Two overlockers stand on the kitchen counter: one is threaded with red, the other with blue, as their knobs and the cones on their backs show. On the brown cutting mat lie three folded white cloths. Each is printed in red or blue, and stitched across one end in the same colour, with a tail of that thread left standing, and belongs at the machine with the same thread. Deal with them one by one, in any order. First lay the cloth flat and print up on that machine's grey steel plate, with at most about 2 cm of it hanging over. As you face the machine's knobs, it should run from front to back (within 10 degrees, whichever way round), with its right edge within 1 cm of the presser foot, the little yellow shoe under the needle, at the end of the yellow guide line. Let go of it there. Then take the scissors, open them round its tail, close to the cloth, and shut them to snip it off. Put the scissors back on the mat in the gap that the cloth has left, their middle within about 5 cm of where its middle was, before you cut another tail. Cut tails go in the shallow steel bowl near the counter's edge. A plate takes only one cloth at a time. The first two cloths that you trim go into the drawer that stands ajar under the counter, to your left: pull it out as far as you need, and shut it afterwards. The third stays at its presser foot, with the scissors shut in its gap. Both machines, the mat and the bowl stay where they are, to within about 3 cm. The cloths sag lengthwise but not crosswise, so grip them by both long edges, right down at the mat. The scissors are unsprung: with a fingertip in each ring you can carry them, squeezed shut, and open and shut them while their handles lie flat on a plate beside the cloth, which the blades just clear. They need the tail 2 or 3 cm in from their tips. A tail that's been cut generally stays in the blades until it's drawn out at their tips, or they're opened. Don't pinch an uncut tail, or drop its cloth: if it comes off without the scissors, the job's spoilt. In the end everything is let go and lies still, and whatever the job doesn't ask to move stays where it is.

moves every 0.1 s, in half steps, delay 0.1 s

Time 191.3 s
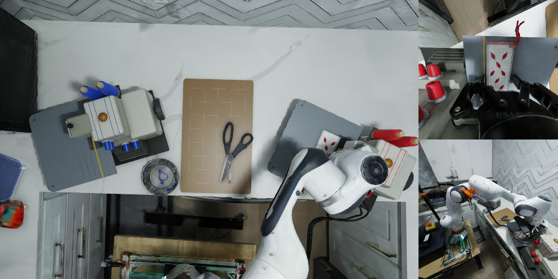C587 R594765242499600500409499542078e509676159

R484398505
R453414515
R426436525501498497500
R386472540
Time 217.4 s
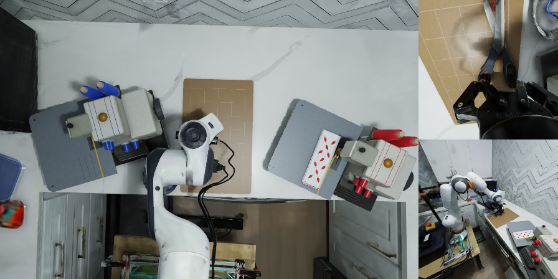C587 R491785264500600501401500515060e483666156

R497426492497502502500
R496418472492506503500
R494416452488512507500
R493434413480522510500
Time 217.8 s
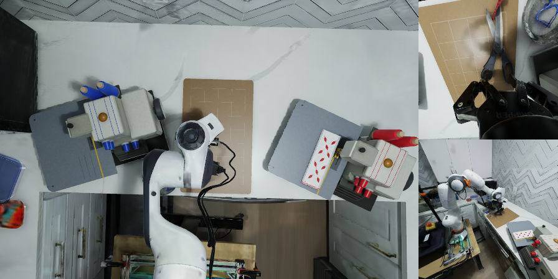C587 R492776261502600499401502517060e481664151

R492450380477530512500
R492466362473536514500
R492476350473538514500
R492480366478534514500
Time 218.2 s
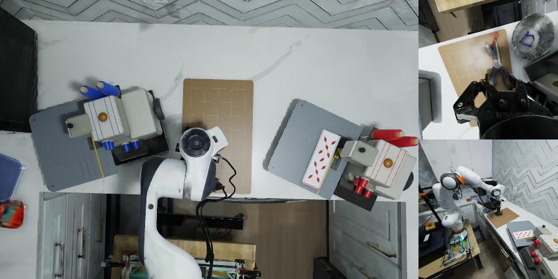C587 R492769246498599487405502530060e477661142

R492482385481530512500
R491486416487522510500
R487488442492516510500
R487492468496510509500
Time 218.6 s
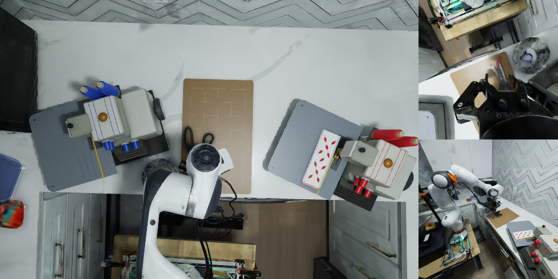C587 R493767229493597478409503542060e473659134

R488494484498508508500
R489496493499506510500
R489496497501504509500
R488496500501504509500
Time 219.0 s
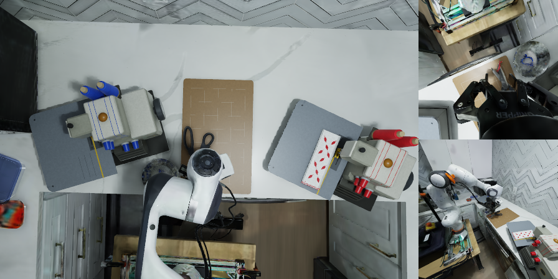C587 R493766226492597477411503545060e472659132

R488496500500502507500
R491496501500502507500
R494496501
R497496502
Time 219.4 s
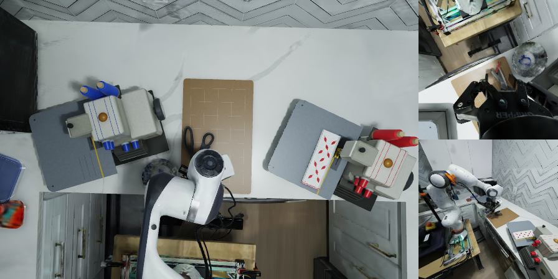C587 R492766226489597477411501546060e472659132

R499496503
R499498503
R499498503
R498498504
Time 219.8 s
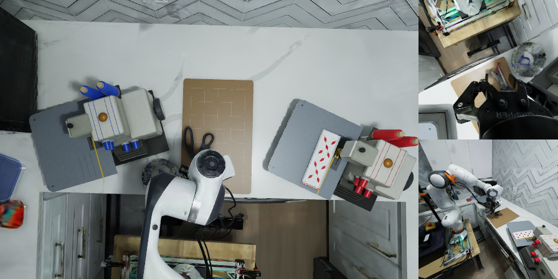C587 R491766226488597477412500547060e472659131

R499498503
hold
hold
hold
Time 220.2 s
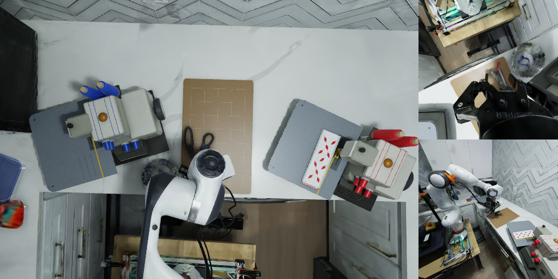C587 R491765226488597477411499546060e472659131

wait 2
R496516498500512500475
R491530494500524500475
R485552488499540498479
R485572483501552497489
